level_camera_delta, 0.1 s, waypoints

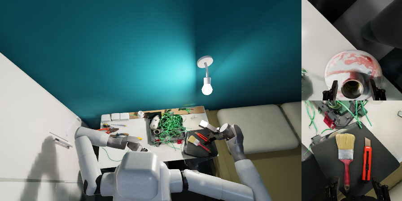R 413 1104 266, -18 98 6, 61 7 79, 69. L -59 1225 167, 16 98 -12, -61 0 -79, 65. Camera 1265, 0 88 47, 100 0 0

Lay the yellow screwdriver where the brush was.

R500500500500500500501 L500501500500500499501
